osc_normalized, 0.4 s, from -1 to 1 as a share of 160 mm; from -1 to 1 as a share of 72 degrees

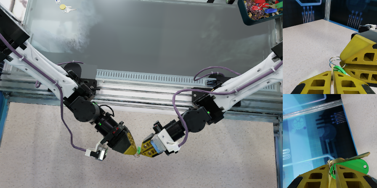R 225 -16 179, 60 79 -7, -21 8 -97, 5. L 226 16 170, 61 -77 -17, -77 -63 9, 2. Camera 168 4 752, -20 -2 -98, -8 100 0

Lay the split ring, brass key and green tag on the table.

[-0.004, 0.004, 0.002, 0.000, -0.002, -0.004, 1.00, -0.001, -0.001, -0.003, 0.001, 0.003, 0.004, 1.00]
